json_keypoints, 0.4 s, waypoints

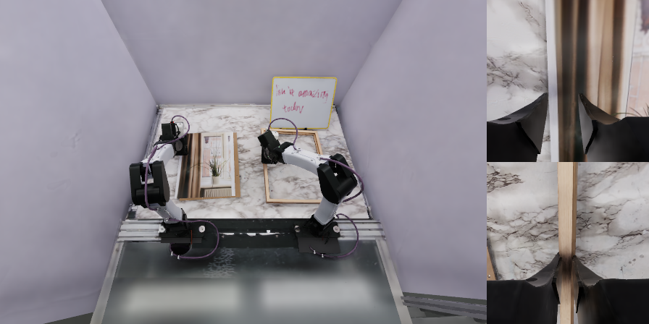R 337 -84 61, 55 10 -83, 2 -99 -10, 14. L 384 349 68, 62 4 -79, 6 -100 0, 39. Camera -187 38 959, 49 -1 -87, 0 -100 1
{"right": {"points": [271.4, -95.4, 160.3, 337.2, -66.9, 62.6, 337.8, -100.9, 59.1]}, "left": {"points": [310.3, 344.3, 162.8, 385.8, 319.2, 68.2, 382.4, 378.6, 68.4]}}

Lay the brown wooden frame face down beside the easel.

{"right": {"points": [262.5, -101.8, 129.8, 321.9, -89.6, 25.8, 322.3, -109.6, 25.6]}, "left": {"points": [308.8, 344.0, 160.9, 382.9, 318.9, 65.1, 379.1, 378.6, 65.2]}}
